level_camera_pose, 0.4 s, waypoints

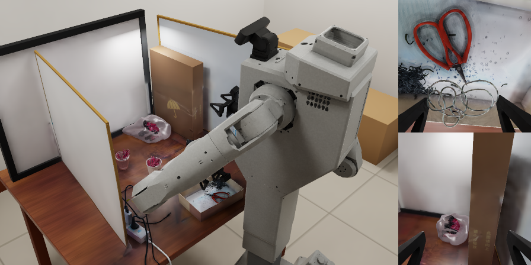R 87 1021 1759, -82 -5 57, 57 -2 82, 89. L 44 1259 1440, -2 100 0, -68 -1 -73, 75. Camera 1337, 0 56 83, 100 0 0
R522755690418495557557498582089 L511815610498600500432499427075

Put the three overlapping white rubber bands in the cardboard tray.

L524826606500600500442500419074
